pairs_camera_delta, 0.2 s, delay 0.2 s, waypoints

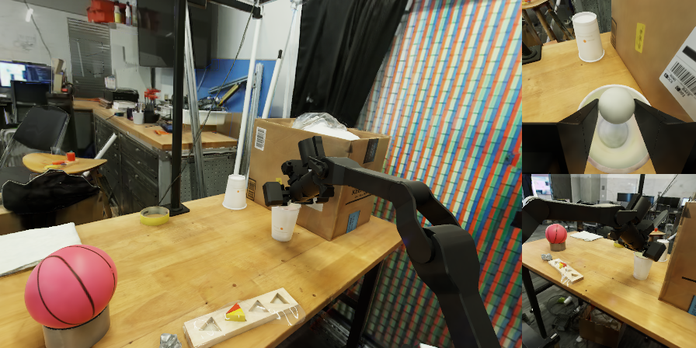R 69 77 807, -38 35 86, 91 -1 41, 38. Camera 412, 11 -95 -29

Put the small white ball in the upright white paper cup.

position x=+0 y=+1 z=+2 rotation rx=+0.1 ry=-0.3 rz=-0.1 grip=+6
